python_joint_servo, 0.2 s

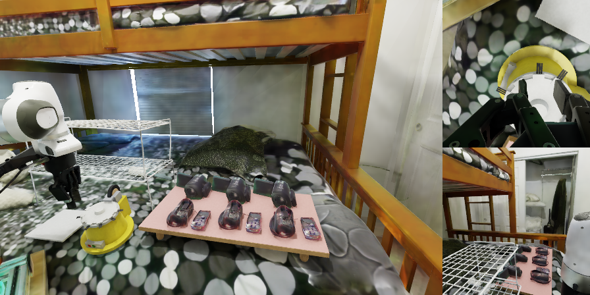R joints 56 -21 -5 -170 -12 153 86, 208 264 168, 8 2 -100, 42 90 5, 35. Camera 217 -471 509, 57 77 -30, 80 -60 -2
arm.servo_j([0.982, -0.369, -0.093, -2.968, -0.210, 2.677, 1.509])
arm.gripper.move(0.035)

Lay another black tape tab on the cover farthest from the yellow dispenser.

arm.servo_j([0.929, -0.302, 0.018, -2.980, -0.136, 2.769, 1.503])
arm.gripper.move(0.034)
